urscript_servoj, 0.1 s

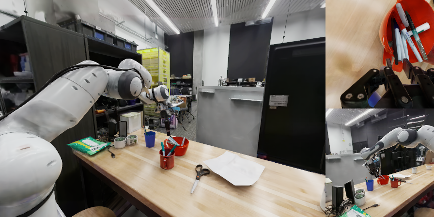R joints 3 47 8 -65 -22 94 -107, 685 19 103, -24 -32 -92, -81 -45 37, 29. Camera -35 -407 447, 82 54 -19, 55 -84 -1
servoj([0.0450, 0.8122, 0.1436, -1.1353, -0.3921, 1.6362, -1.8597])
rq_move(172)

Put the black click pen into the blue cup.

rq_move(182)
